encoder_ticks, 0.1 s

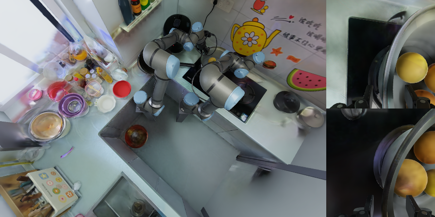R joints -132 -88 -120 -54 110 178, 314 -553 153, 31 19 -93, 58 74 35, 48. L joints -121 -115 -90 -51 68 2, 476 -345 152, 2 -45 -89, -58 -73 36, 47. Camera -344 -14 1161, 25 3 -97, 4 -100 -2
543,1043,682,1434,3297,4079,48,671,738,1021,1471,2827,2070,47

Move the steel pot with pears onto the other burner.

546,1039,679,1440,3297,4081,48,670,735,1021,1474,2827,2069,48
